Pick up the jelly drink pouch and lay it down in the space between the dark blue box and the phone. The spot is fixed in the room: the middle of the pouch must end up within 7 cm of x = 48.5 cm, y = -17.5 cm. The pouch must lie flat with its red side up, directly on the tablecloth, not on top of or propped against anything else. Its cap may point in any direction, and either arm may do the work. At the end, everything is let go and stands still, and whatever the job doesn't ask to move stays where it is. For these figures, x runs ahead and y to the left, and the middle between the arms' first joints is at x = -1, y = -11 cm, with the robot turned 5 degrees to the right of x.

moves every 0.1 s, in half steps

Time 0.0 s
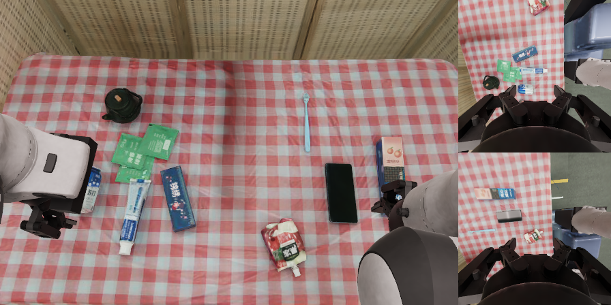C568 R561636266499600499487499401085e550552149 L440633285503600504489504401085e426552163

R496508499497484503460
R491516495495466503460
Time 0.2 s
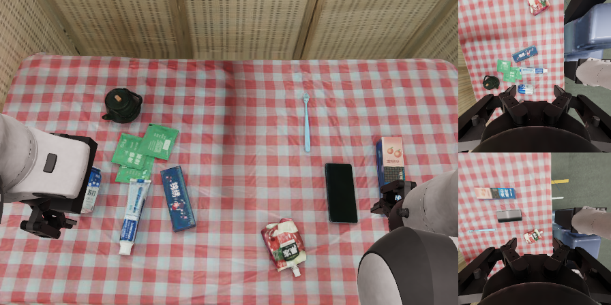C568 R561636266499600499491499400077e550552149 L440633285503600504489504401085e426552163

R482534490492452506460
R478550486491446508467
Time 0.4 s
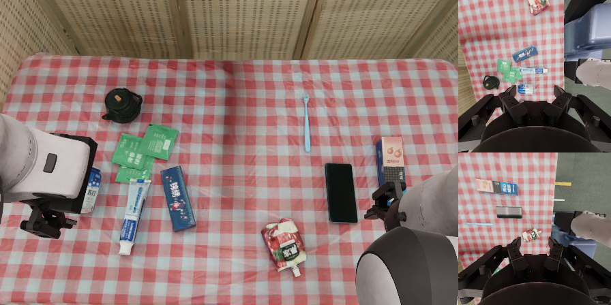C568 R560637266498600499499499400064e551552150 L440633285503600504489504401085e426552163

R476564482488444508477
R476570482488442508486
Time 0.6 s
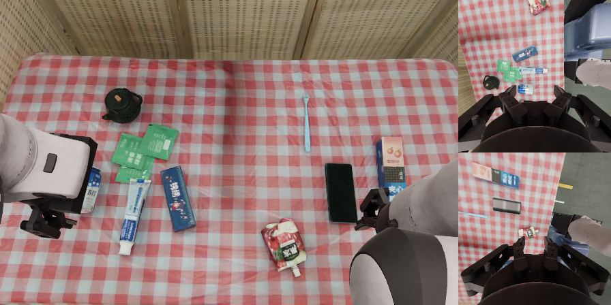C568 R557641264496600495516495401043e553551151 L440633285503600504489504401085e426552163

R476572485489442507495
R476572488492442506500
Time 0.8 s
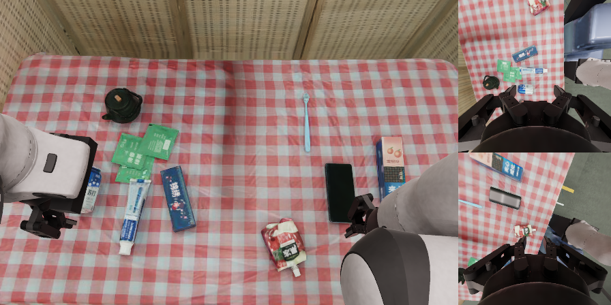C568 R555646263494599491530493405040e555550153 L440633285503600504489504401085e426552163

R479572487492442506500
R481572489492440506500
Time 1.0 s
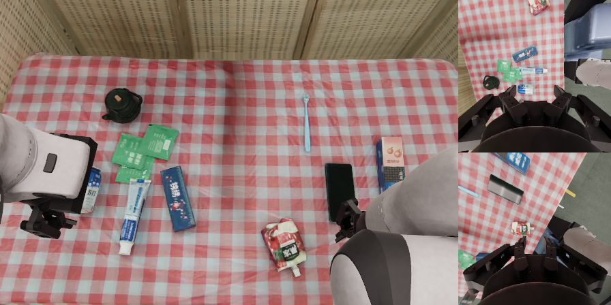C568 R553650262494599489543492410040e557549156 L440633285503600504489504401085e426552163

R484572489492440506500
R484572489490440505500
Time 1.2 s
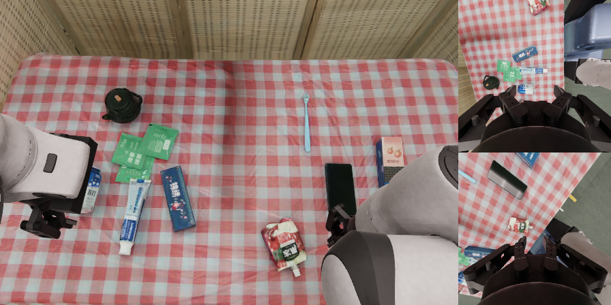C568 R551654261494599486556492417040e558548159 L440633285503600504489504401085e426552163

R484572489490440505500
R484572489490440505500
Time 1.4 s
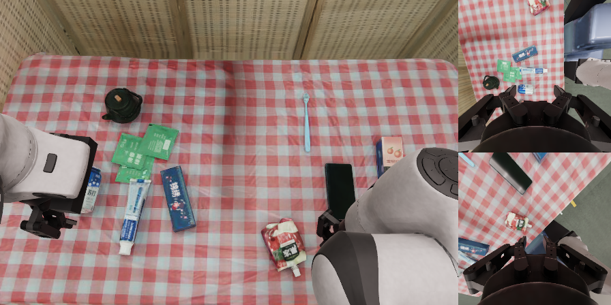C568 R550658260494598483564491424040e559547161 L440633285503600504489504401085e426552163

R485574490490440505500
R488574490490440505500
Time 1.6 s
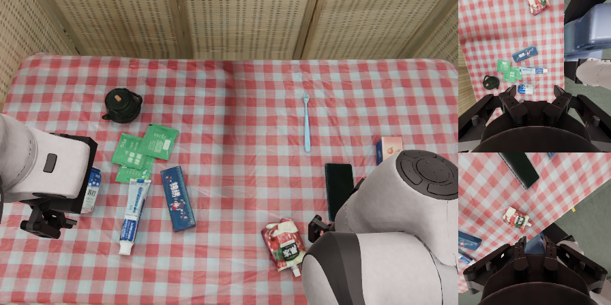C568 R548663259495598480577491437040e560546166 L440633285503600504489504401085e426552163

R489576491492442506500
R489576491492442506500
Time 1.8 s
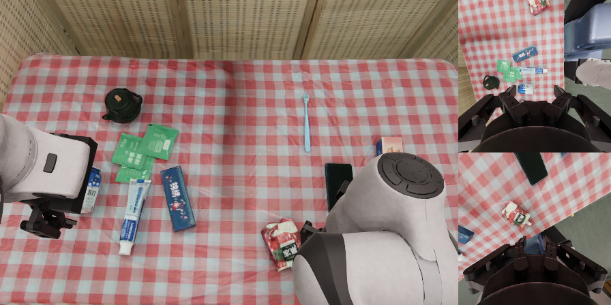C568 R547668259496597478585491449040e560545171 L440633285503600504489504401085e426552163

R492576491490440505500
R492576491490440505500
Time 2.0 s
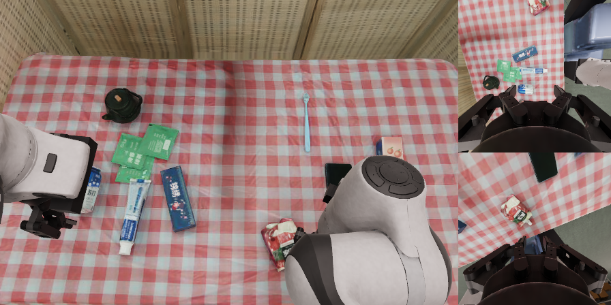C568 R546672258498597475592492462040e560544175 L440633285503600504489504401085e426552163

R494576492489440507500
R494578492489440507500
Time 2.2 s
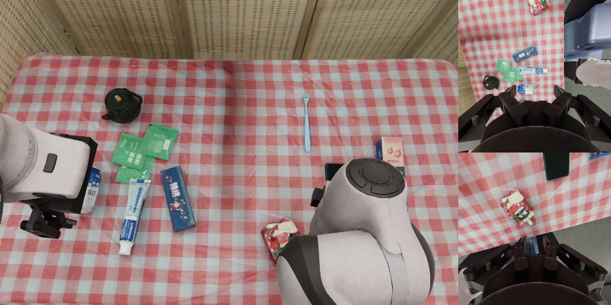C568 R545676257499596474596493472040e559544179 L440633285503600504489504401085e426552163

R497578495490440505500
R498576496490442505500
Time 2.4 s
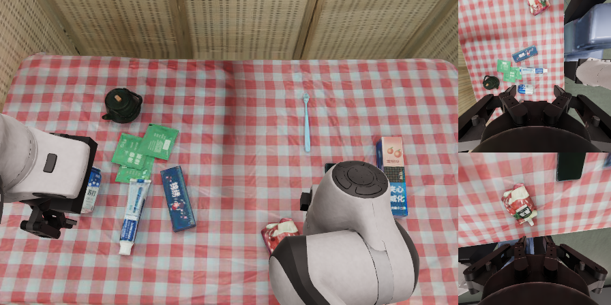C568 R544680257501596472599495486040e558543185 L440633285503600504489504401085e426552163

R503560497493456502500
R504554498493462502500
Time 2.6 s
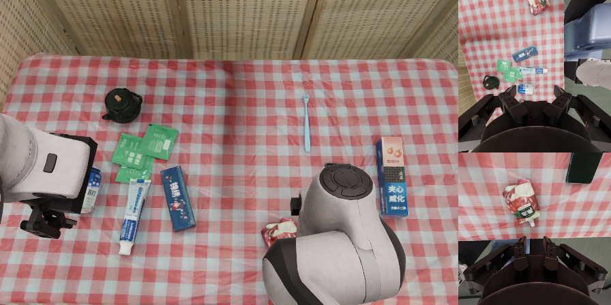C568 R543685256504595470600496499040e556543190 L440633285503600504489504401085e426552163

R504546501495466503500
R505540504495468503500
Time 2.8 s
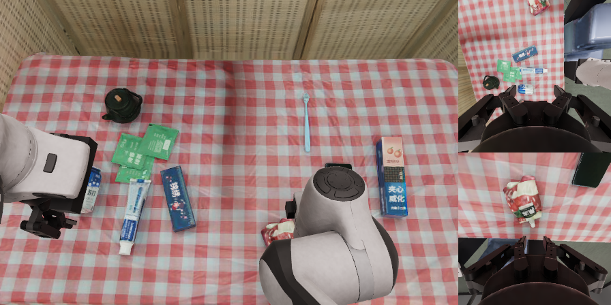C568 R543688256505595469600497508040e555544194 L440633285503600504489504401085e426552163

R506536505496472502500
R506530505497478500500
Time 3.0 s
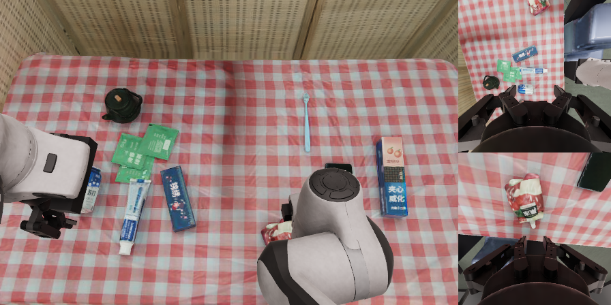C568 R543690255506595468599498514040e554544196 L440633285503600504489504401085e426552163

R506528505497476500500
R506528505496472502500
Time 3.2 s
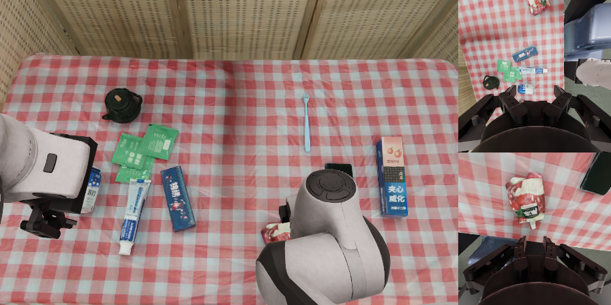C568 R543691255507595468598499517040e554544197 L440633285503600504489504401085e426552163

R505528507496470502500
R506530508496468502500
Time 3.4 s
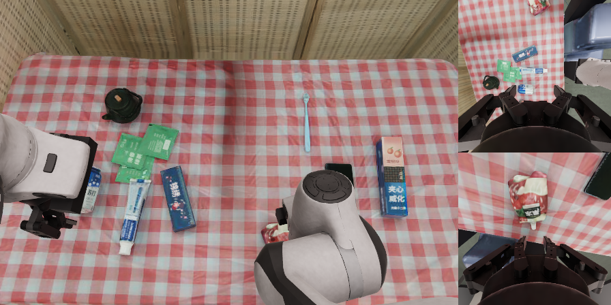C568 R543693255508594468597500525040e553544199 L440633285503600504489504401085e426552163

R506524508497476500500
R505520507497484500500
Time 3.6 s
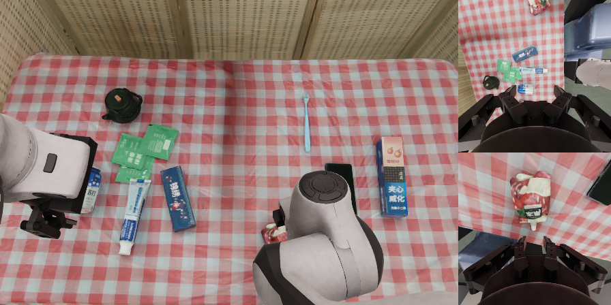C568 R543694255509594468595501530040e552544200 L440633285503600504489504401085e426552163

R505514507498490499500
R505510507498494499500
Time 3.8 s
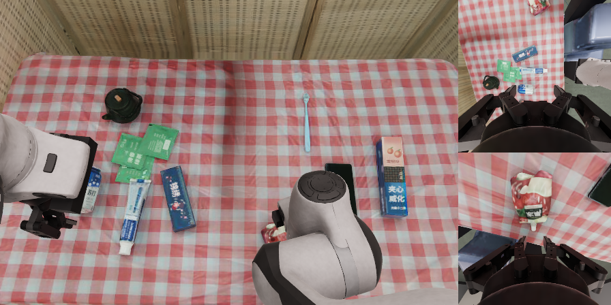C568 R543694255510594467595501531040e552545201 L440633285503600504489504401085e426552163

R505510507
R505508507
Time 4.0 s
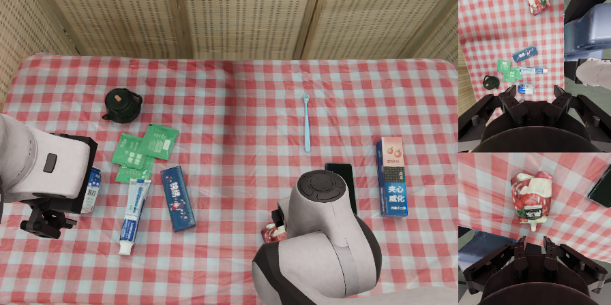C568 R543695256510594467595501532040e552545201 L440633285503600504489504401085e426552163

R505508504
R505508504
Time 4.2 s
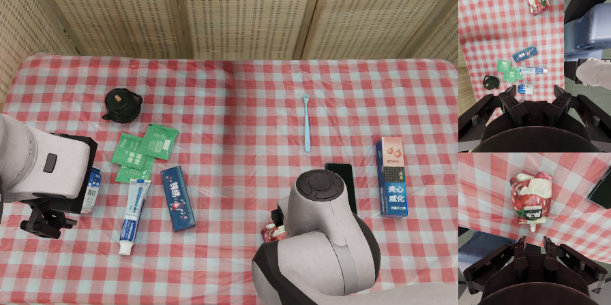C568 R544695256511594467594501533040e552545202 L440633285503600504489504401085e426552163

R503504503
hold
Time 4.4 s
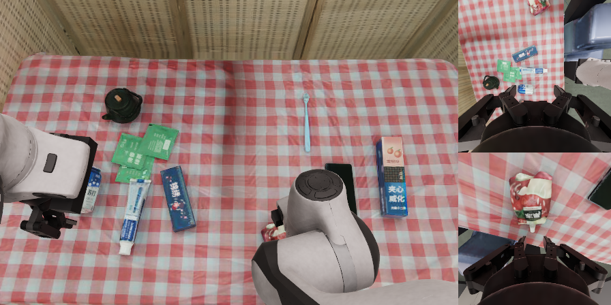C568 R544696256511594467594501533040e551545203 L440633285503600504489504401085e426552163

hold
hold
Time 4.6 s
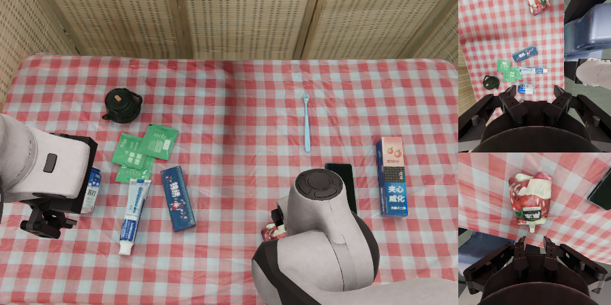C568 R544696257511594467594500533040e551545204 L440633285503600504489504401085e426552163

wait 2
R495516496
R494528495
R491540492
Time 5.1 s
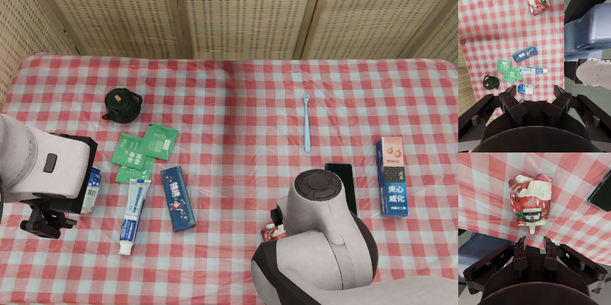C568 R544697257511594468594500534040e551545205 L440633285503600504489504401085e426552163

R492536491
R493534489
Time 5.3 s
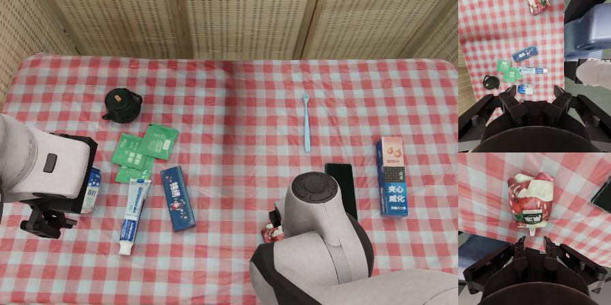C568 R544700257512594468594500534040e550546207 L440633285503600504489504401085e426552163

R492530491
R491526492
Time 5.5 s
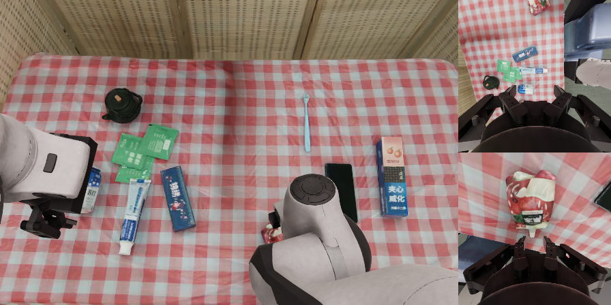C568 R544701256512594468594500535040e549547209 L440633285503600504489504401085e426552163

R491526492
R488524492
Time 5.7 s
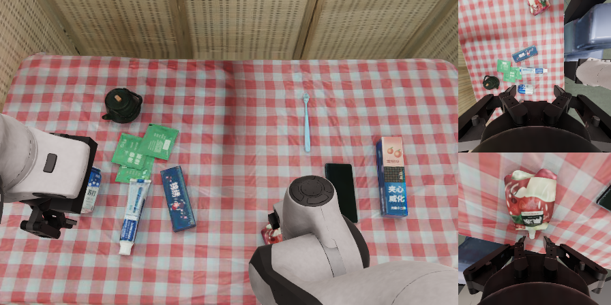C568 R544703256512594468594499535040e548547211 L440633285503600504489504401085e426552163

R488522492
R488518492
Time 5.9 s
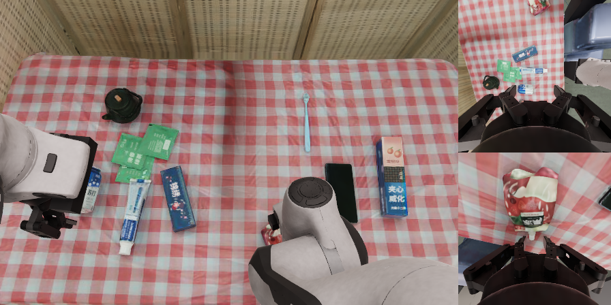C568 R544704256513594468594499535040e548548212 L440633285503600504489504401085e426552163

R487518494
R487512494
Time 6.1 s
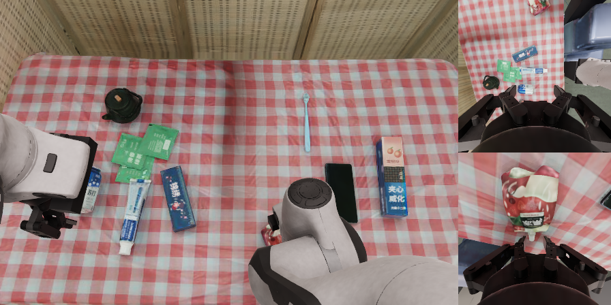C568 R544705256513594468594499535040e547548213 L440633285503600504489504401085e426552163

R487510494
R485506495
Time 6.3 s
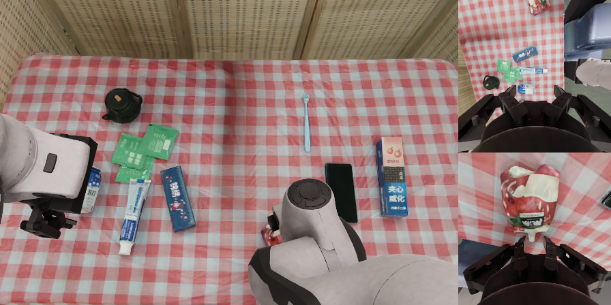C568 R544706256513594468594499535040e547548214 L440633285503600504489504401085e426552163

R487504497
R487504497
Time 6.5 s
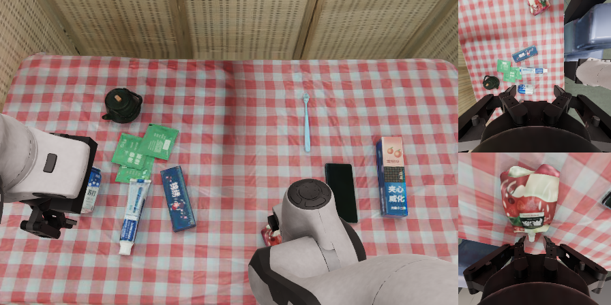C568 R544706256513594468594499535040e547548214 L440633285503600504489504401085e426552163

R487504497
R489502498500502503460
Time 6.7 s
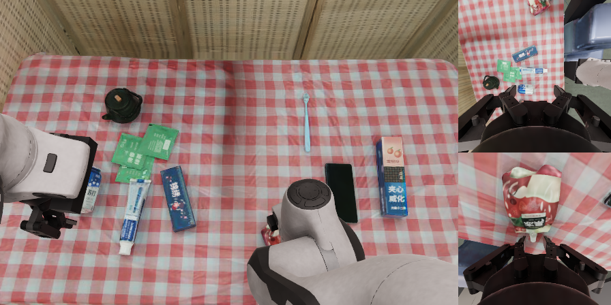C568 R543706256512594468594500534039e547548214 L440633285503600504489504401085e426552163

R494502498499500502460
R498502499500500500463
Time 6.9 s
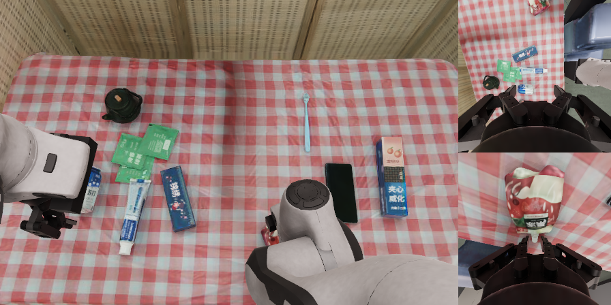C568 R542706256511594467594500534023e547548214 L440633285503600504489504401085e426552163

R501500498500500500472
R503500500500500500481
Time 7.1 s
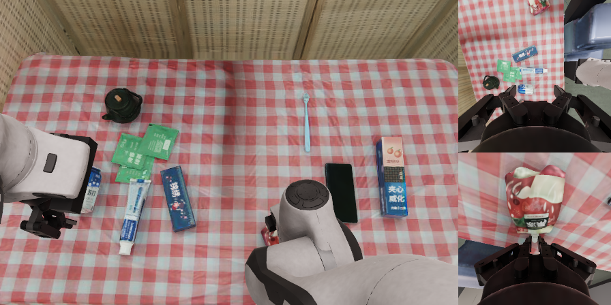C568 R542706255511594467594500534014e546549214 L440633285503600504489504401085e426552163

R503500500500500500487
R503500500500500500487
R503500500500500500487
hold
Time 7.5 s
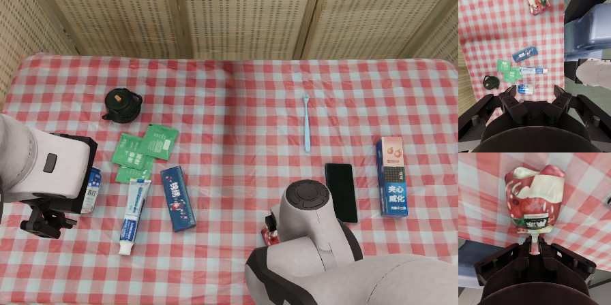C568 R542706255511594467594500534014e547549214 L440633285503600504489504401085e426552163

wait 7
R498480506
R494460510
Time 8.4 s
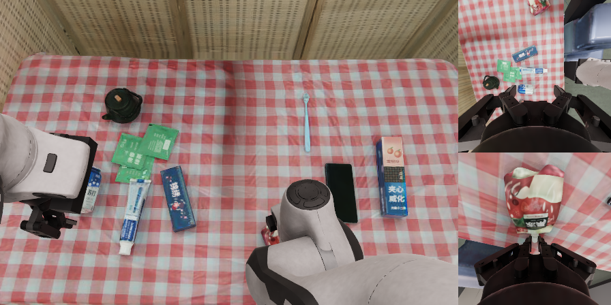C568 R542706256511594467594500534014e547548214 L440633285503600504489504401085e426552163

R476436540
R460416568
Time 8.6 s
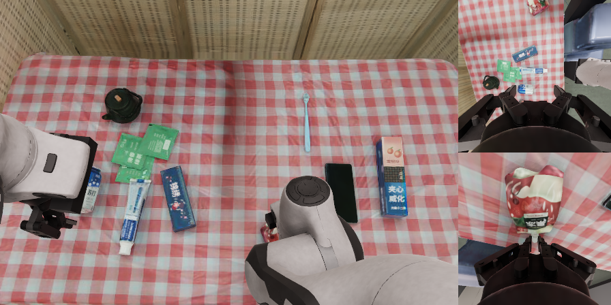C568 R541704258511594468594500534014e547548213 L440633285503600504489504401085e426552163

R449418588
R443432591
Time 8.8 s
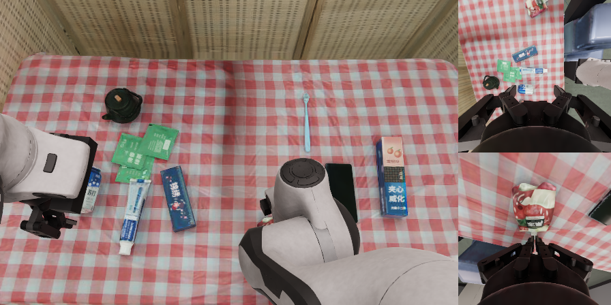C568 R539699263511594469594500535005e547547211 L440633285503600504489504401085e426552163

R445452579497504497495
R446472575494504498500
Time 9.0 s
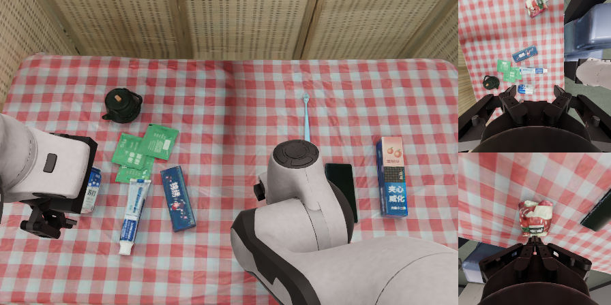C568 R535694272510595470594501535001e547548212 L440633285503600504489504401085e426552163

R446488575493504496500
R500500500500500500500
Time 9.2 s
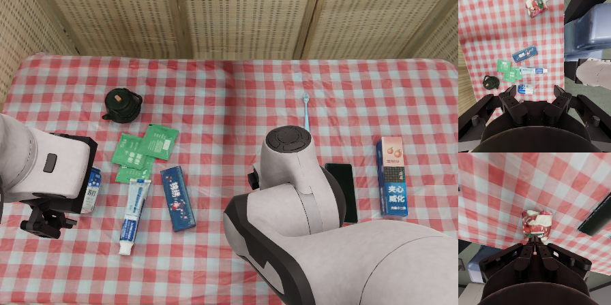C568 R532693277510595470593501535001e545549214 L440633285503600504489504401085e426552163

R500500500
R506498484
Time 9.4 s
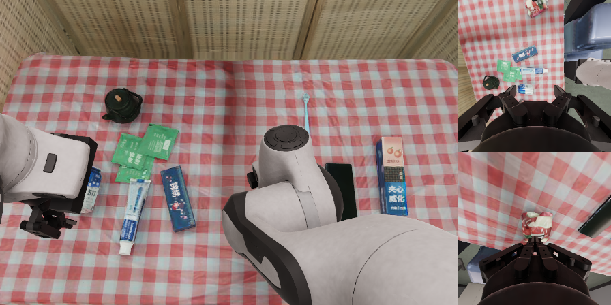C568 R532694276510595470594501535001e545549215 L440633285503600504489504401085e426552163

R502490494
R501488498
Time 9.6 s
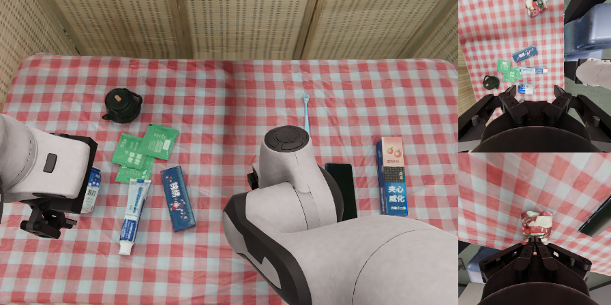C568 R532695276510595470594501535001e545549215 L440633285503600504489504401085e426552163

R501488498
R513492472500500500539
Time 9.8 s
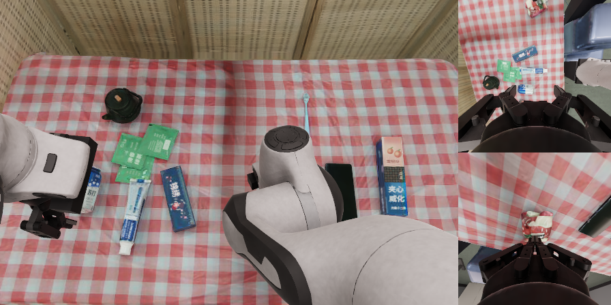C568 R532695276510595470594501535001e545549215 L440633285503600504489504401085e426552163

R524494450500502500539
R531496437500502500536
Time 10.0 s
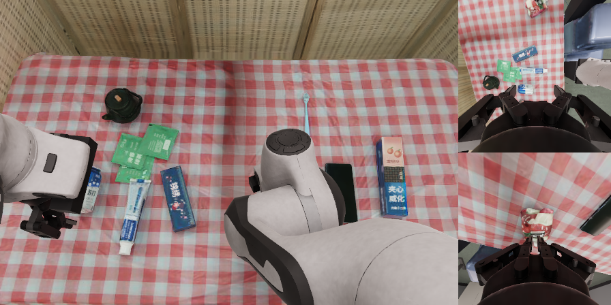C568 R533695273510594469594501535017e546549214 L440633285503600504489504401085e426552163

R533496434501502498527
R529494441501500498519
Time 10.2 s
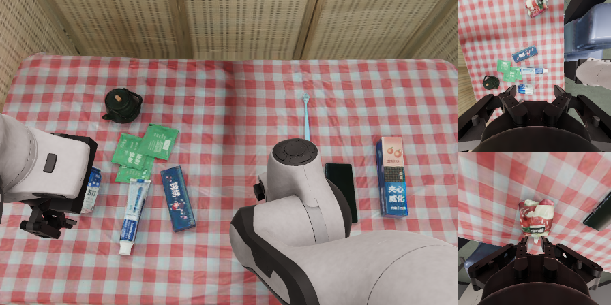C568 R535696269510594468594502534034e547548212 L440633285503600504489504401085e426552163

R527494450501500498510
R524494460
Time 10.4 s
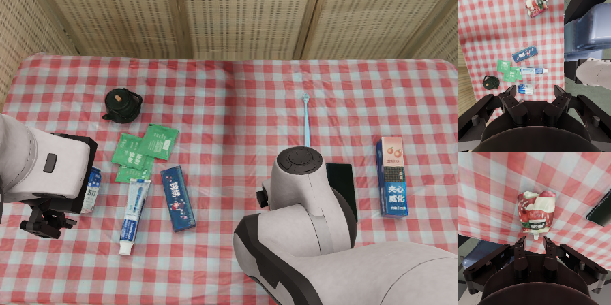C568 R536696266510594467594502533040e547547211 L440633285503600504489504401085e426552163

R521494466
R519494472
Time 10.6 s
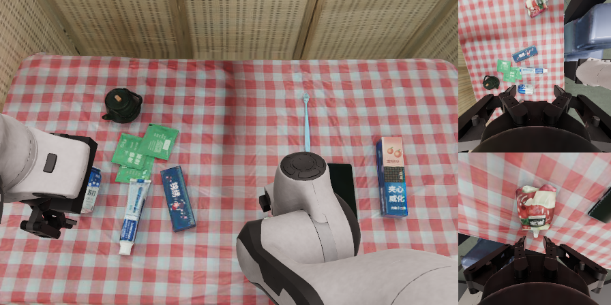C568 R538696263510594467594502533040e548547209 L440633285503600504489504401085e426552163

R519494474
R518494476
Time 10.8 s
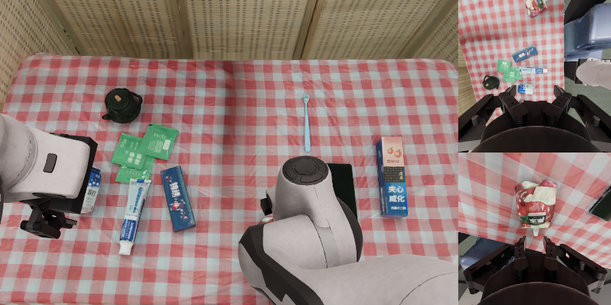C568 R538696262510594467594502533040e548547208 L440633285503600504489504401085e426552163

R518496479
R517494480
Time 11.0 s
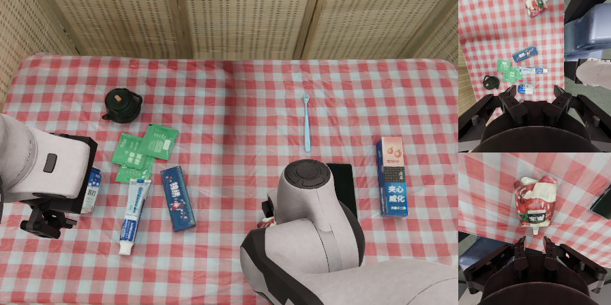C568 R539697261510594467594502533040e549546208 L440633285503600504489504401085e426552163

R515494486
R512492489
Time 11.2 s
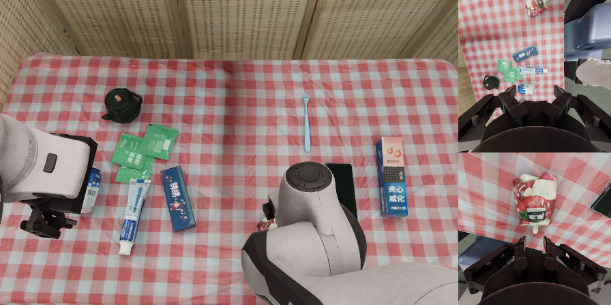C568 R539697260510594467594502533040e549546207 L440633285503600504489504401085e426552163

R511492493
R510492495
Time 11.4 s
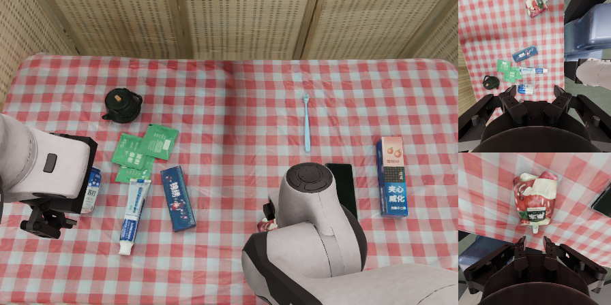C568 R539697260509594467594502533040e549546207 L440633285503600504489504401085e426552163

R510492495
R510494495
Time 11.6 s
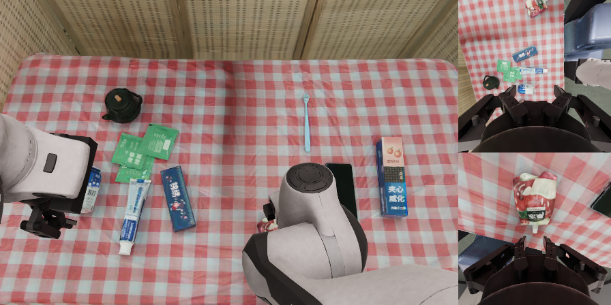C568 R540697259510594468594502533040e549546206 L440633285503600504489504401085e426552163

R507494495
R504496495
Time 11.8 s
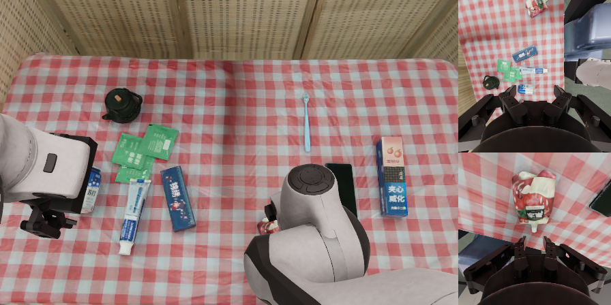C568 R541696259510594468594501534040e550546205 L440633285503600504489504401085e426552163

hold
hold
